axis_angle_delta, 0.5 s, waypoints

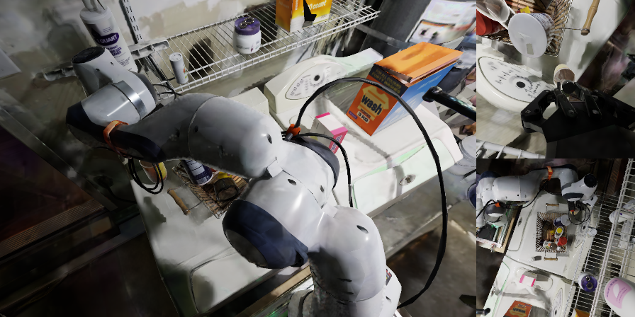R 655 240 199, -1 0 -100, -48 88 0, 33. Camera 123 195 825, 47 -27 -84, -50 -87 0

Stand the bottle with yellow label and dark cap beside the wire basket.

position: 0.3 0.0 -1.5; rotation: 0.52 -0.47 -0.71 0.1; gripper: 0.0
